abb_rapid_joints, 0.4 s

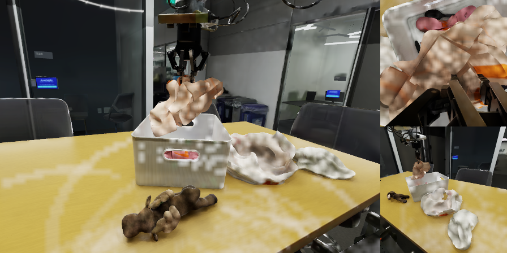R joints 23 24 3 -80 -2 103 66, 619 286 312, -1 0 -100, 65 76 -1, 30. Camera 20 549 334, 87 -41 -26, -41 -91 6
MoveAbsJ [22.6,23.8,3.1,-79.5,-2.1,102.8,65.9], vmax, fine, tool0;
g_MoveTo 29.9;

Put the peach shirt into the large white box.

MoveAbsJ [23.5,25.5,2.1,-86.0,-1.8,111.2,74.7], vmax, fine, tool0;
g_MoveTo 0.0;
